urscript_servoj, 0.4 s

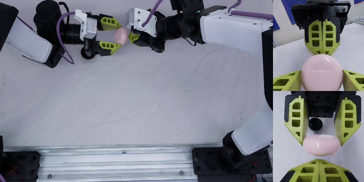R joints 23 95 54 -7 -41 -57, 327 -49 120, 20 80 -56, 96 -4 28, 0. L joints -23 126 51 73 70 18, 333 -9 117, -6 -100 -2, -96 6 -27, 50. Camera -98 -51 706, 41 -1 -91, -2 -100 0
servoj([0.3977, 1.6517, 0.9364, -0.1303, -0.7240, -0.9874]) # right
rq_move(255) # right
servoj([-0.3988, 2.1910, 0.8937, 1.2740, 1.2286, 0.3191]) # left
rq_move(120) # left

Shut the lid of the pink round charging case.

servoj([0.3989, 1.6099, 0.9413, -0.1641, -0.7070, -0.9628]) # right
rq_move(232) # left
